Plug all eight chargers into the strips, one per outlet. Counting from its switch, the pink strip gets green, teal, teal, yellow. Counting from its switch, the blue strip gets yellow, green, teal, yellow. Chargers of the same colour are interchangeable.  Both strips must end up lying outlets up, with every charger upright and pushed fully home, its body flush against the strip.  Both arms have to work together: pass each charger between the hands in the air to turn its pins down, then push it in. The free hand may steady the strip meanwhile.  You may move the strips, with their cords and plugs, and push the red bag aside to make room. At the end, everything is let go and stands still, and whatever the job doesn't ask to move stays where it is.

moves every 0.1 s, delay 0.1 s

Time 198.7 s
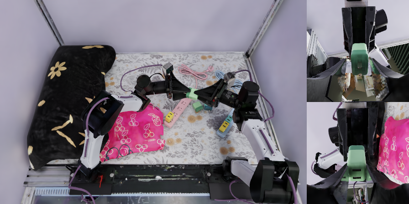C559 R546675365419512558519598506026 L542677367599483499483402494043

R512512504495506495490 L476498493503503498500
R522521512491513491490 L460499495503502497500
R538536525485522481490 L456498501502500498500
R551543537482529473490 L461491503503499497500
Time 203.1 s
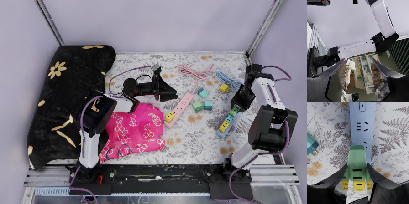C559 R603717367512598516577501436026 L528679367598482498482402494043

R500506497
R501503499
hold
hold
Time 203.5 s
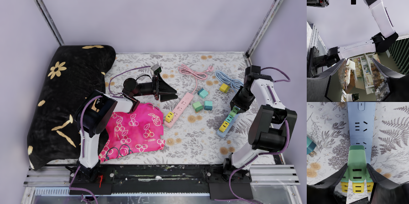C559 R603719366512598515576501435026 L528679367598482498482402494043

hold
hold
R499503499499500500490
R499506498497500501490
R499509498496500501490
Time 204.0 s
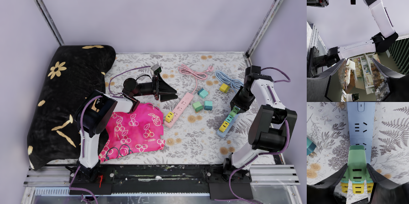C559 R603720366512598515576500435026 L528679367598482498482402494043

R499510498496500501490
R499510498496500501490
R499509498496500501490
R499511499
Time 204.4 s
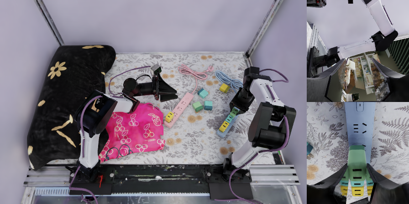C559 R603722366511599512576499435026 L528679367598482498482402494043

R499512499499500501490
R498515494497500501490
R497517489495500501490
R497520486493500502490
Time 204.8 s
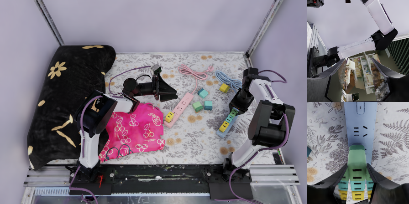C559 R603725366511599511576499435026 L528679367598482498482402494043

R496523482491500502490
R496522480489500502490
R495525477488500502490
R495525477488500502490
R496524477488500502490
R496524477488500502490
R495524477488500502490
R495524478488500502490
R496524477488500502490
R496524478488500502490
R495524478488500502490
R498510489493500501518
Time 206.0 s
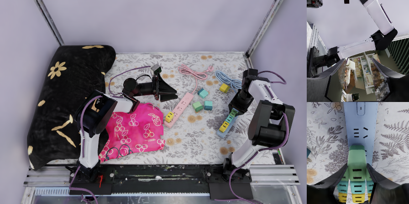C559 R603726366511599511576499435026 L528679367598482498482402494043

R501496500499500499518
R500494495496500500516
R498487492496500500500
R498472491494492501500
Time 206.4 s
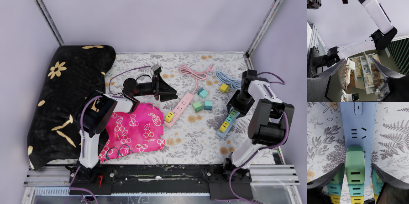C559 R603727364511599508576497435043 L528679367598482498482402494043

R499458493493485501500
R505451513494468501515
R508452528494454501515
R510468539491443502511
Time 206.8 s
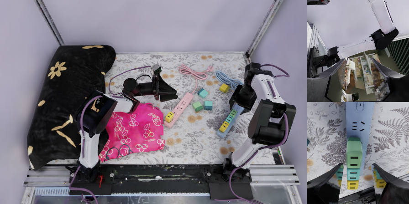C559 R606716368511599509584495447052 L528679367598482498482402494043

R508483542487437503500
R503494543486433504500
R500499543487431505500
R498504543489431505500
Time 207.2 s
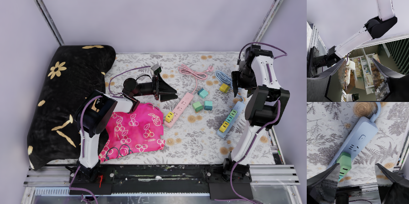C559 R612712385509599507600491498058 L528679367598482498482402494043

R496507543491431506500
R492515543494439506500
R487521543497447506500
R480525531498461507500
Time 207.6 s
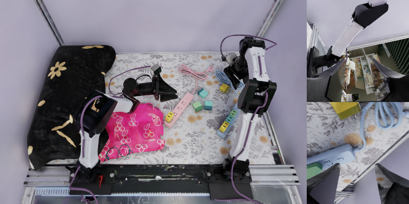C559 R614717403505600506584493554058 L528679367598482498482402494043

R475526523498472508500
R475518510498482508500
R478510506499488507500
R482503502499493506500
